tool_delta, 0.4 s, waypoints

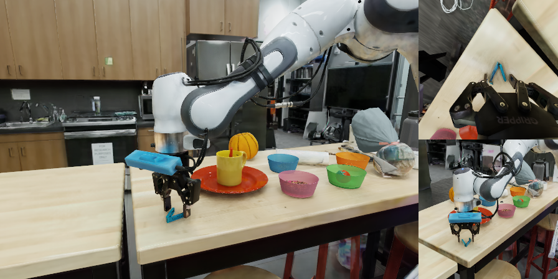R -86 324 596, 1 100 -1, -83 2 55, 63. Camera 337, 0 22 98, 100 1 0

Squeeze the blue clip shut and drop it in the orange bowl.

R499498502498500500499
